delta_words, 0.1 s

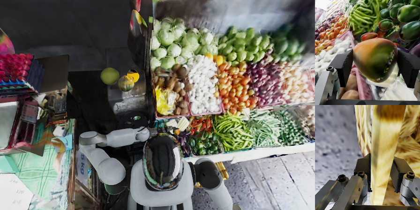R 533 1629 138, 23 92 31, -28 -24 93, 24. L 160 1199 457, 90 39 20, -22 79 -57, 58. Camera 1868, 0 86 50, 100 -1 0

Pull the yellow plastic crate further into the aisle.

R right 1 near 2 tipaway 0 close 9 L right 0 tipaway 0 close 10
